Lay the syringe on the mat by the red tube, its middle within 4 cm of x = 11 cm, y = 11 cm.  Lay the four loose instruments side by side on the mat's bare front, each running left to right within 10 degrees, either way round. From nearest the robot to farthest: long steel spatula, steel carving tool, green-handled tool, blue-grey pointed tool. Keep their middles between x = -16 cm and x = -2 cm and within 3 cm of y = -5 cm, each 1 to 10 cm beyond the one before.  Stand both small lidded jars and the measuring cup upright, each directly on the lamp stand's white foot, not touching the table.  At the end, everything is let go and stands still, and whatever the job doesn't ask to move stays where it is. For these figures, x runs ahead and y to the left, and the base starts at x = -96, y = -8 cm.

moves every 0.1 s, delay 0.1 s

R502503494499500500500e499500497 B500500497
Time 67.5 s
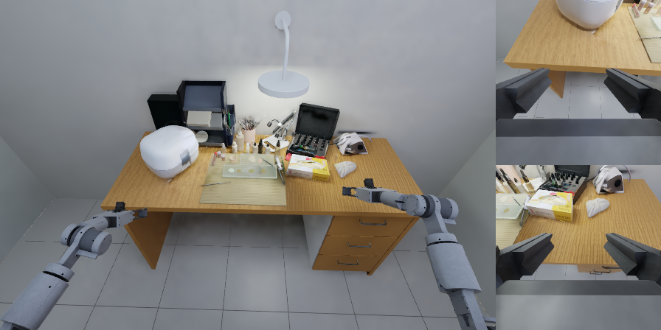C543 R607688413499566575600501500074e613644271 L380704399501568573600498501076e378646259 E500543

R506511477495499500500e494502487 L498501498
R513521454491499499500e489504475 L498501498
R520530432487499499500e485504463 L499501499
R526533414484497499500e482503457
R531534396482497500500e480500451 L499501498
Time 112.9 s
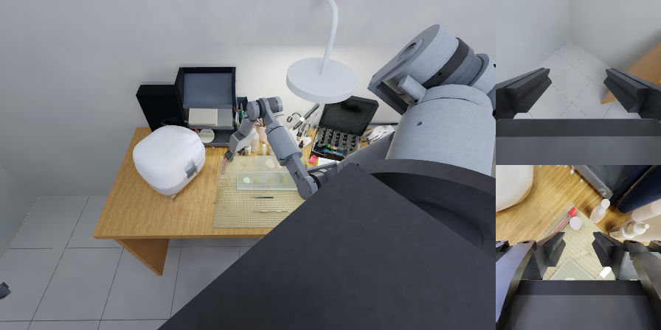C552 R483705424479594526576500564043e543636338 L304701285453568557576498565076e392642176 E460552

R496500509
R500500503
hold
hold
R497508503500500500495
R494515505500500500495
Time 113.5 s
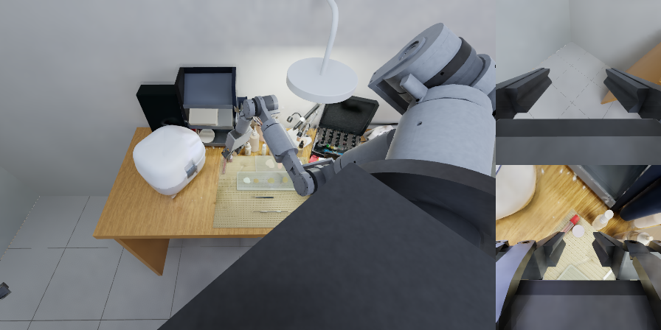C552 R482707426479594526576500565042e540635340 L304701285454568557576498565076e392642176 E460552

R495515505500500500495
R497511504500500500495
R498510503
R498511504
R499506503
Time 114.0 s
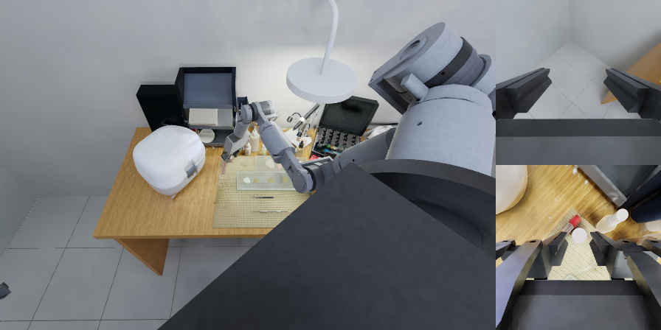C552 R480714428479594526576499565035e540634342 L304701285454568557576498565076e392642176 E460552

hold
hold
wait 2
R500500500500500500495
R500500500500500500495
R500500500500500500489
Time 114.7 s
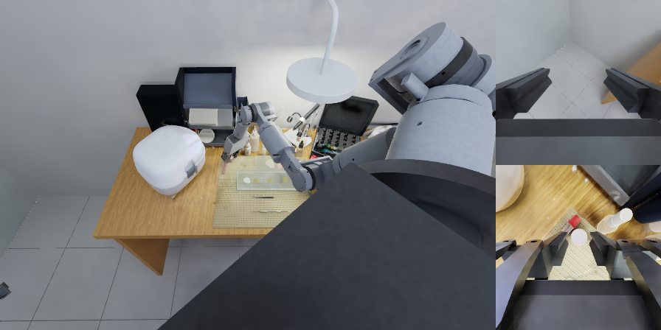C552 R480715428479594525576499565031e540634342 L304701285454568557576498565076e392642176 E460552

R500500500500500501489
R500500500500500500489
R500500500500500500489
R500500500500500500495
R500500499500500500495
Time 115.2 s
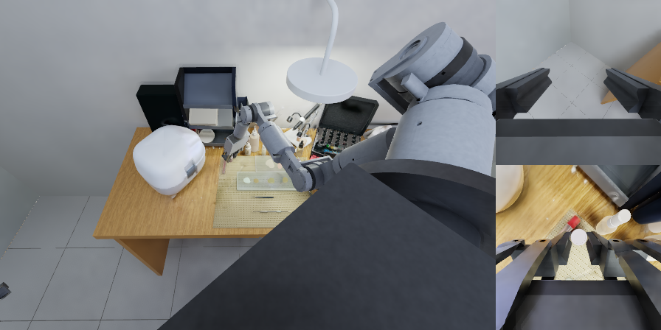C552 R480714428479594526576500565023e539634343 L304701285454568557576498565076e392642176 E460552

R500500499500500500495
R500499500500500500505
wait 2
R499485499
R498470498
R518474499501498502500
R539482499503496503500
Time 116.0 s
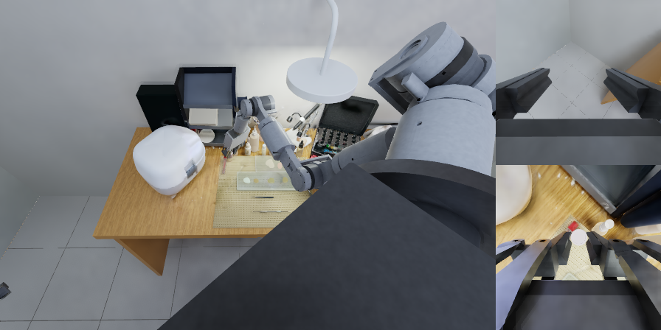C552 R481704429476593527575500566023e544635341 L303701285453568557576498565076e392642176 E460552

R556492497504494504500
R565497496504493504500
R569499496504493504500
R567498497504493505500
R568498496504493505500
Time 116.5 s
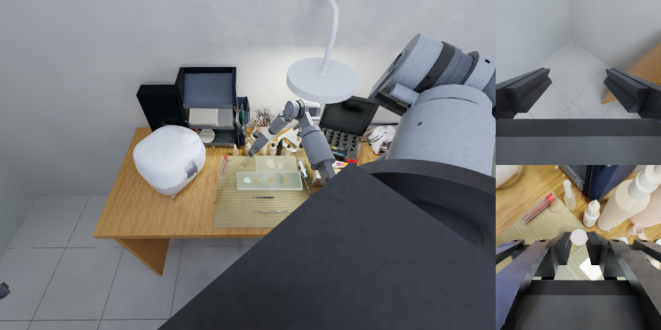C552 R514703426465589529566501575023e570640332 L304701286454568557576498565076e392642176 E460552

R568498495504493504500
R567498495504493504500
R567499495504493505500
R568498496504494505500
R567496498504494505500e541486491
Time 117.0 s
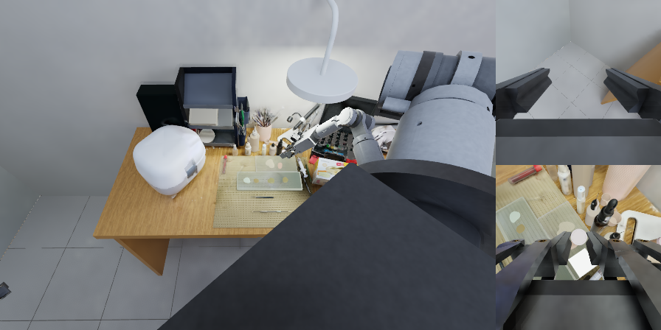C552 R548702423453583530555500583023e598637325 L304701286454568557576498565076e392642176 E460552

R565493506502496503500e534486503
R564490512
R554487528499499497500
R543486541497499495500
R525486555495499490500
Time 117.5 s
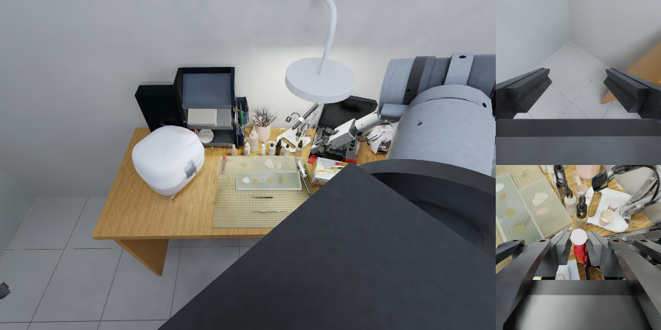C552 R579697434453584528553501585023e613628336 L304701286454568557576498565076e392642176 E460552

R509486562493499486500
R500488558493499487500
R500491549494500489500
R498501531497500494500
R496510517
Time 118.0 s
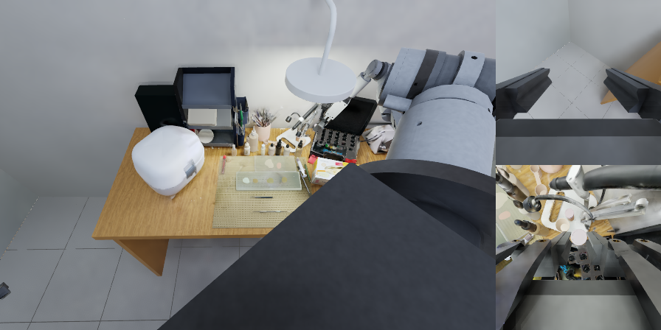C552 R581693460470594518553500585023e611618367 L303701285453568557576498565076e392642176 E460552

R495517506
R494520500
R496512499
R499503499
hold
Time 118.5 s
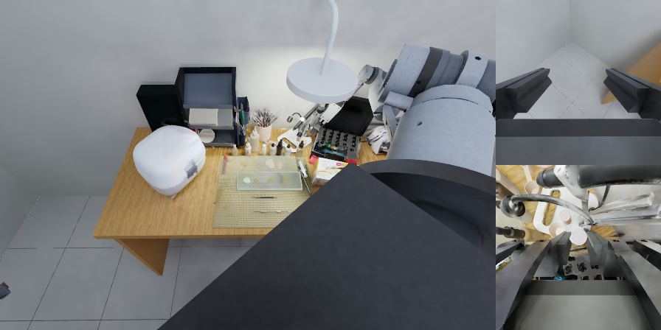C552 R580701460470594518553501585023e607618370 L304701285454568557576498565076e392642176 E460552

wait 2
R500505504
R500511507
R497515505
R495517501
R495517501
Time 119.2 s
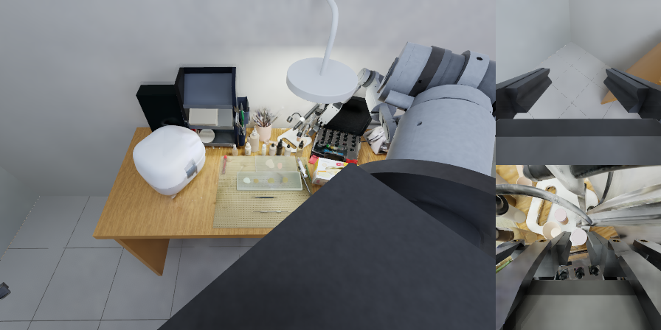C552 R579706463471594518552500585023e605618372 L304701285454568557576498565076e392642176 E460552

R496515501
R497512501
R498510501
R498507501
R499505500
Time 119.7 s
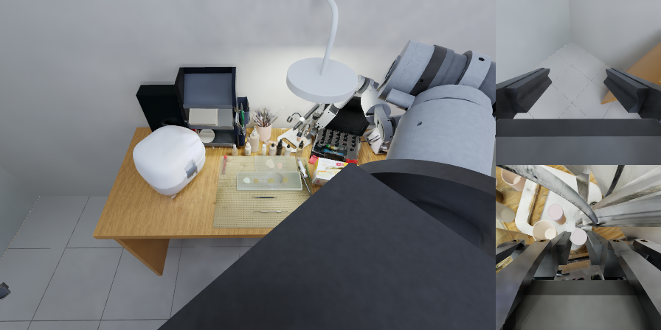C552 R578713463471594518553500585023e602618373 L304701285454568557576498565076e392642176 E460552

R500502500
hold
hold
hold
R500500500500500499514
R500500500500500499507
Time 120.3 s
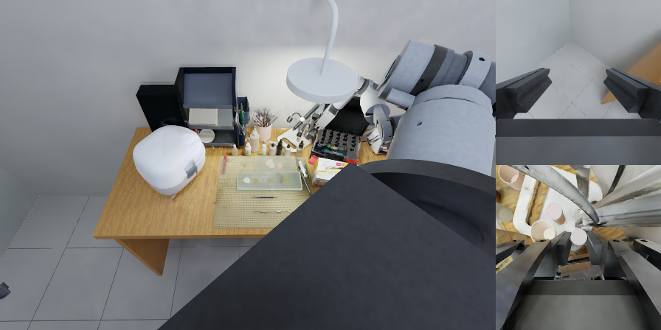C552 R578713463471594518552500585025e602618373 L304701285454568557576498565076e392642176 E460552

hold
hold
hold
hold
R501492499
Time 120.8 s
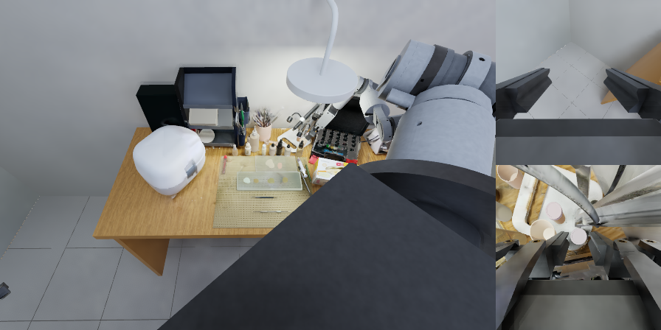C552 R578713463471594518552500585031e603618373 L304701285454568557576498565076e392642176 E460552

R503484498
R506477499
R508473499
R508469497
R508465495
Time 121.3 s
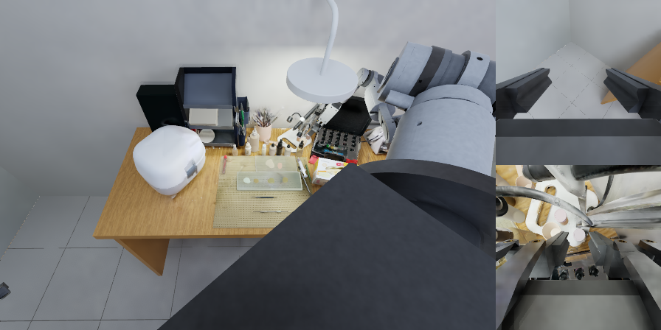C552 R580702462471594518552500585031e607619368 L304701285454568557576498565076e392642176 E460552

R502476478502503503500
R496488462504507505500
R493503446504510507500
R490508442506512508500
R487514439506513508500
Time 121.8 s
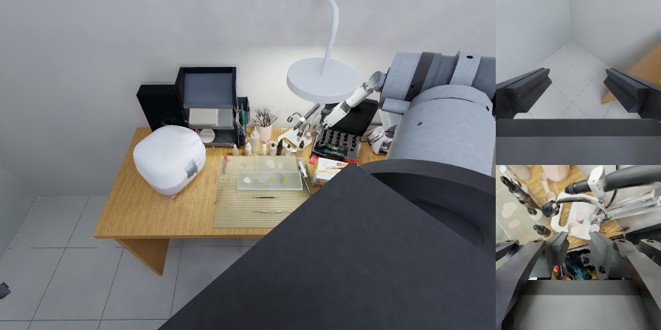C552 R577695443466589530564498577031e611627345 L304701286454568557576498565076e392642176 E460552

R485515440506513508500
R484516457499519502500
R485517474491524497500
R483515488489525495500
R484516491487526494500e447515514
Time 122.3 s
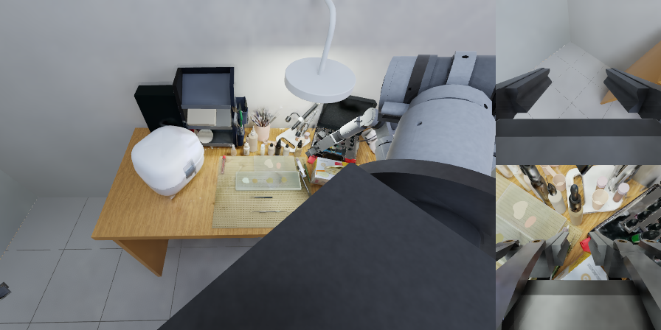C552 R569703426478591536588502547031e598636322 L304700284453568556575498566076e394642176 E460552

R484516493488524493500e447512520
R485515495489522494500
R489511496492515496500
R491507498496509498500
R493506498498504499500
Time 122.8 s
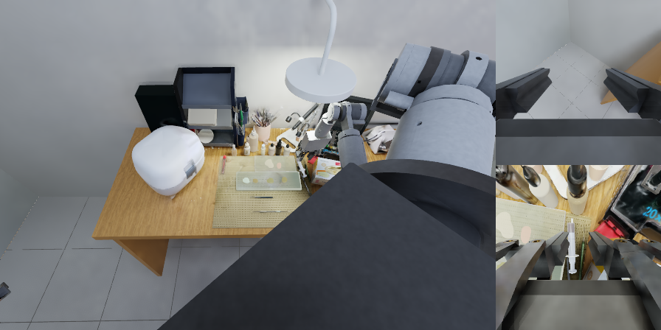C552 R563709424497597525599500514031e579641329 L304700283453568556575498566076e394642176 E460552

R493507499
R496504500
hold
hold
hold
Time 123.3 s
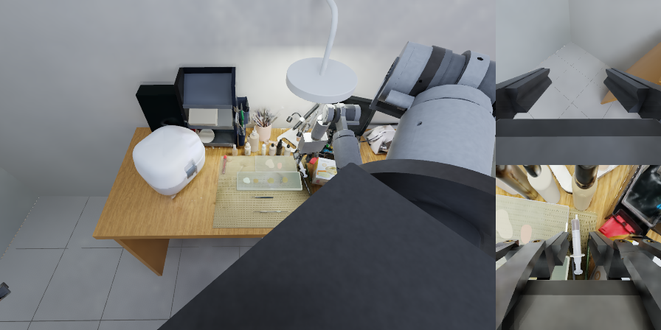C552 R563712421498597523599499512031e576641327 L304701285454568557576498565076e392642176 E460552

R499501499500499500495
R499502498500498500495
R499503498500498500494
R498503498500498500500
R498503499
R498503499500498500500
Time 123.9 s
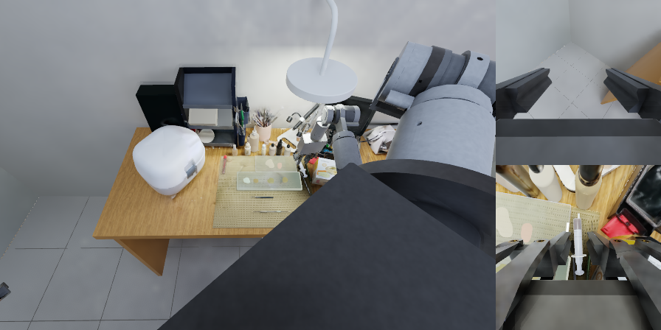C552 R562713420497597524599500514025e576641327 L304701285454568557576498565076e392642176 E460552

R499503499
R499502499500498500500
R499503499
R500504500
R500503500
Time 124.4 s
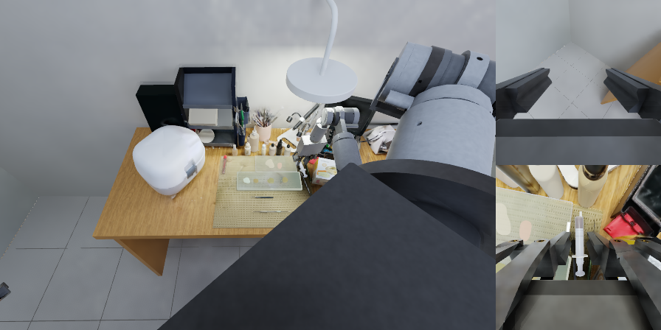C552 R562715420497597524599500515025e577641326 L304701285454568557576498565076e392642176 E460552

R500503500
R499502500
R499503500
R500504500
R500503500
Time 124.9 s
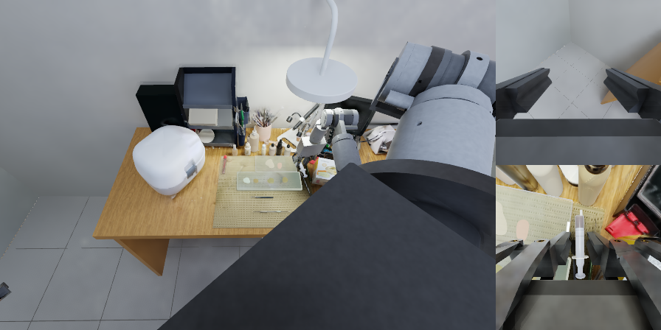C552 R561716420496597524599500515025e577641326 L304701285454568557576498565076e392642176 E460552

hold
hold
hold
hold
hold
R500500500500500500484
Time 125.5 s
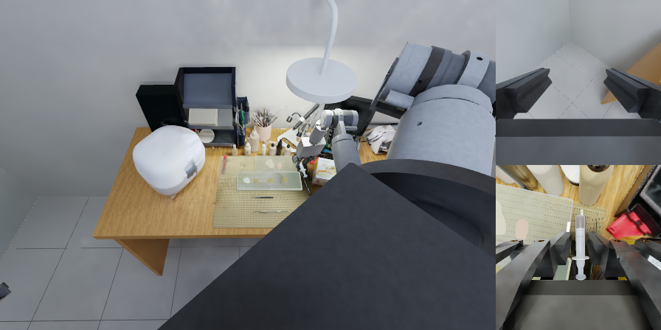C552 R561717420496597524599500516025e576641326 L304701285454568557576498565076e392642176 E460552

R500500500500501500484
R500500500500500500490
hold
hold
R500500500500501500495
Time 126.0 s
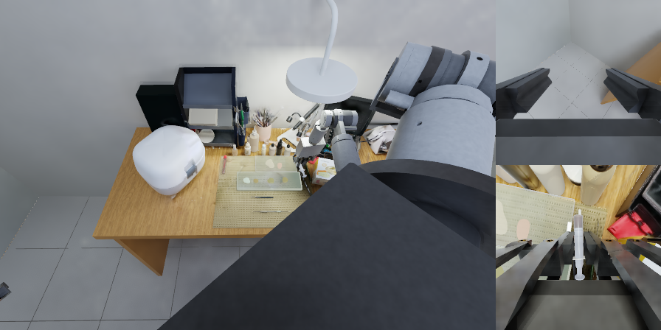C552 R561717420496597524599500516013e576641326 L304701285454568557576498565076e392642176 E460552

R500500500500501500504
hold
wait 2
R500489501
R500478502
R483484500
